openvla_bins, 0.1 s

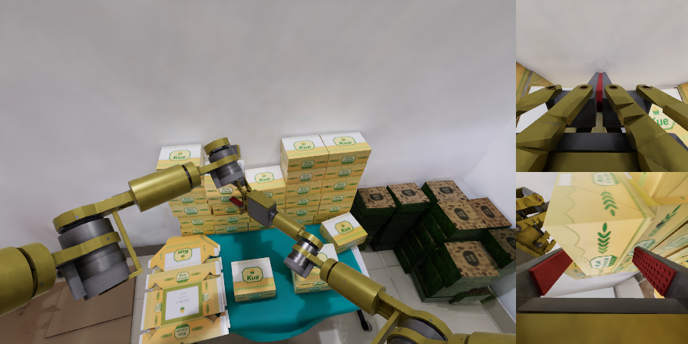R -100 60 878, -72 -38 58, 3 82 58, 82. L -104 -54 931, -2 2 100, 99 -10 2, 0. Base. Camera 953, 0 -71 -70

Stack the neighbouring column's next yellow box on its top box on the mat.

128 128 129 129 127 129 255 128 128 128 128 128 128 0 128 128 128
